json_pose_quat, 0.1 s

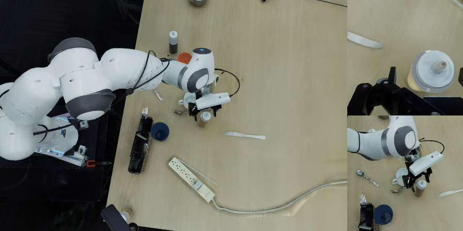R 657 92 111, 14 -55 -82, -97 -26 1, 87. Camera 513 -163 1166, 0 24 -97, 100 1 0
{"arm": {"position": [0.657, 0.092, 0.111], "rotation": [0.187, 0.757, -0.581, 0.232], "gripper": 0.087}}

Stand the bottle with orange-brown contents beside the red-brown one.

{"arm": {"position": [0.658, 0.092, 0.109], "rotation": [0.184, 0.756, -0.582, 0.237], "gripper": 0.048}}
